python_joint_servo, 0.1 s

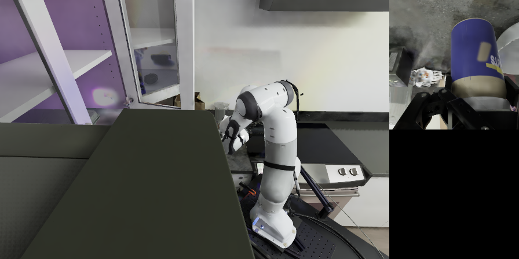R joints 8 16 -33 -149 -20 206 19, 543 -206 165, 60 -24 -77, 34 94 -3, 68. Camera -127 609 989, 59 -55 -59, -68 -73 0
arm.servo_j([0.142, 0.287, -0.584, -2.609, -0.349, 3.593, 0.328])
arm.gripper.move(0.068)

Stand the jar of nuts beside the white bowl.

arm.servo_j([0.019, 0.444, -0.485, -2.438, -0.410, 3.640, 0.434])
arm.gripper.move(0.028)
